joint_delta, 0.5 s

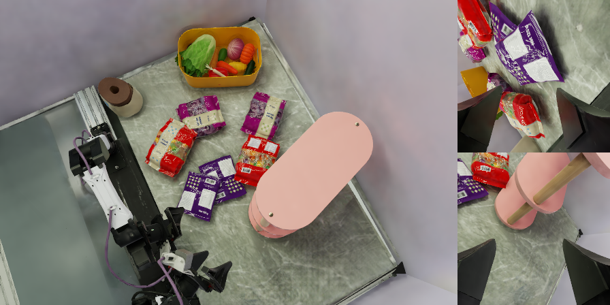R joints -12 26 50 -42 -39 -48, 197 -253 300, 84 48 -24, 52 -63 58, 85. L joints -90 117 90 -55 -49 0, 133 -67 104, 75 -7 -66, -66 -11 -74, 71. Camera 220 -285 1372, 13 26 -96, 90 -45 0

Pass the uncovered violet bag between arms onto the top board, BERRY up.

R494495505493517492500 L479742708218338229502
